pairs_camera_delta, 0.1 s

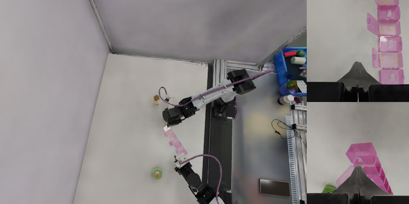R 88 134 992, -33 31 89, 93 -6 37, 0. L 121 302 920, -49 -58 65, 83 -55 13, 0. Camera 1044, 0 -27 -96

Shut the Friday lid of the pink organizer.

R: position x=-3 y=+0 z=+0 rotation rx=-0.2 ry=-1.9 rz=+1.1 | L: position x=-6 y=-5 z=+0 rotation rx=+0.7 ry=-1.2 rz=+1.4
